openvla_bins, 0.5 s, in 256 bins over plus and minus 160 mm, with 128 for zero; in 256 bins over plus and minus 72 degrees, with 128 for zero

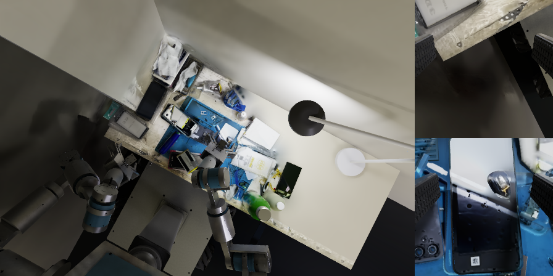R 77 4 1067, 30 -34 89, 81 58 -5, 80. L -309 64 948, -16 -20 97, 51 82 26, 86. Camera 1098, 0 -5 -100

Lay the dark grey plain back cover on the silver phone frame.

129 126 145 128 128 123 217 128 128 128 128 128 128 236
